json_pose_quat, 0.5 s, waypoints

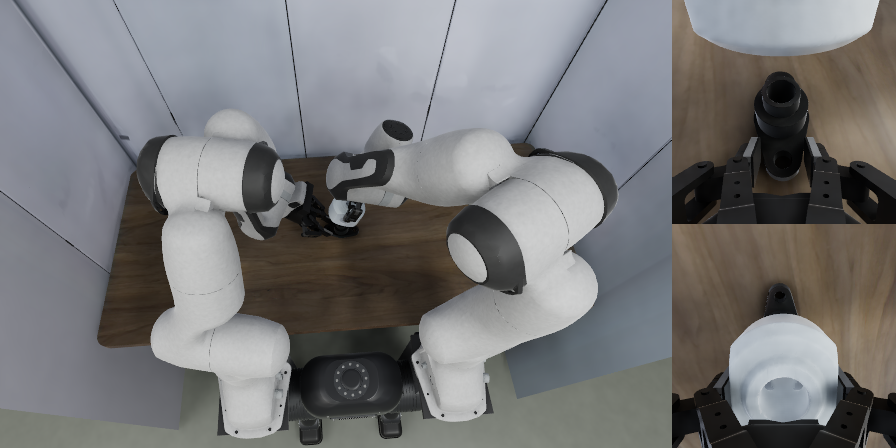R 390 -25 145, 3 30 -95, -99 17 3, 67. L 400 37 26, -12 -69 -71, -99 17 1, 34. Camera -190 35 1110, 48 -2 -88, -7 -100 -2
{"right": {"position": [0.390, -0.025, 0.145], "rotation": [0.108, -0.635, 0.757, 0.109], "gripper": 0.067}, "left": {"position": [0.400, 0.037, 0.026], "rotation": [0.294, 0.596, -0.706, 0.244], "gripper": 0.034}}

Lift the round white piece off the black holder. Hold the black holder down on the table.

{"right": {"position": [0.384, -0.051, 0.155], "rotation": [0.270, -0.603, 0.716, 0.227], "gripper": 0.027}, "left": {"position": [0.402, 0.052, 0.045], "rotation": [0.320, 0.585, -0.695, 0.267], "gripper": 0.085}}
